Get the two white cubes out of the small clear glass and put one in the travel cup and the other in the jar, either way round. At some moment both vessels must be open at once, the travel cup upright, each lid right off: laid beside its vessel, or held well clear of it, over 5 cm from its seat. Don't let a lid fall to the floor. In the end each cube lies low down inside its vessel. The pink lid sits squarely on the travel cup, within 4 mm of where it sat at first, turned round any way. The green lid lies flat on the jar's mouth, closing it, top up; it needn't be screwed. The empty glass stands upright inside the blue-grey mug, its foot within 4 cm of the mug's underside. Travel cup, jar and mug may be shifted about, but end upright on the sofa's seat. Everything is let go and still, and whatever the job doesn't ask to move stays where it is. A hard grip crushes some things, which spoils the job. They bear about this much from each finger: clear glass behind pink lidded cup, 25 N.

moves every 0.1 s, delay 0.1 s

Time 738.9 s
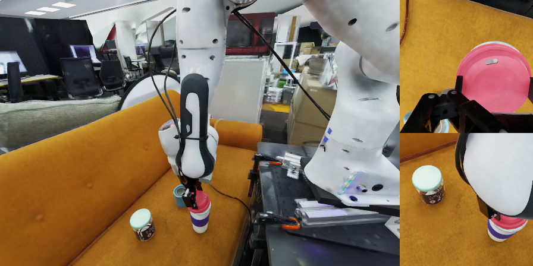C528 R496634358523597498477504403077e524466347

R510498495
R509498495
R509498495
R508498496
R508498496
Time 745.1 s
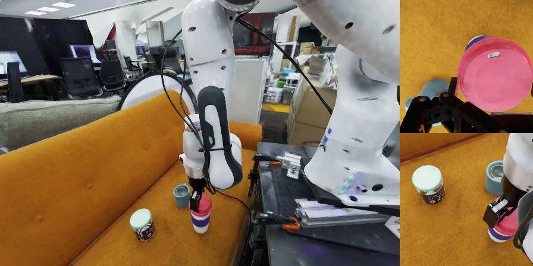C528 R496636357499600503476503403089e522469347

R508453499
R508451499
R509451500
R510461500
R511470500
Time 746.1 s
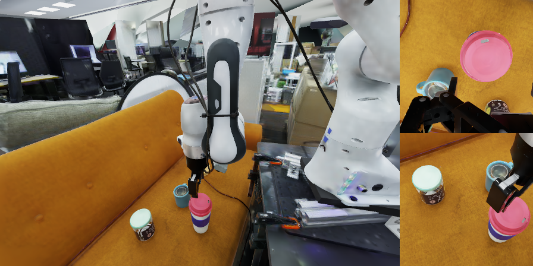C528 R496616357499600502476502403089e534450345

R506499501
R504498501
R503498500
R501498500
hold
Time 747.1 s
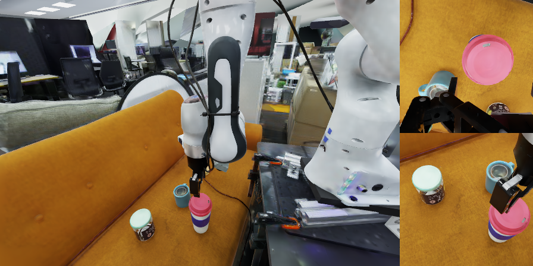C528 R498616357501600503476503403089e535449345

hold
hold
hold
hold
hold
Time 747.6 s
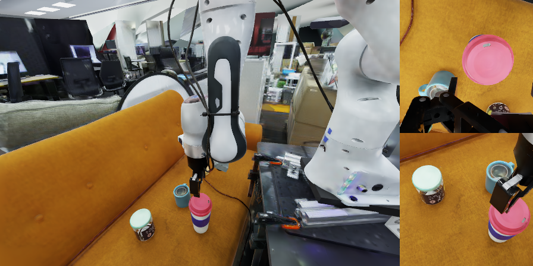C528 R498616357501600503476503403089e535449345

hold
hold
hold
hold
hold
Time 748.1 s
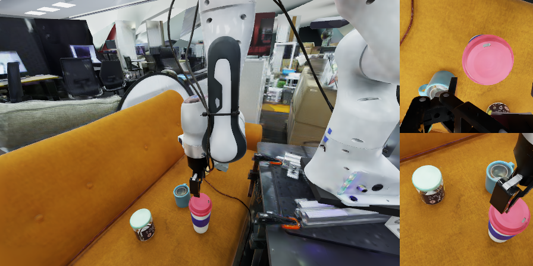C528 R498616357501600503476503403089e535449345

done
